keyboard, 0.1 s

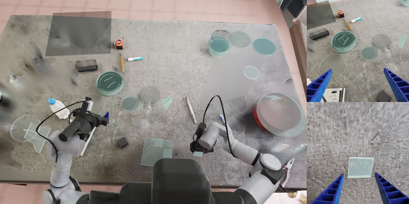R 293 1231 269, 0 100 0, 100 0 -7, 62. L -257 955 415, 22 57 79, 96 3 -28, 103. Camera 1263, 2 90 43, 100 -2 0

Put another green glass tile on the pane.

R> d1 f5 w1 e2
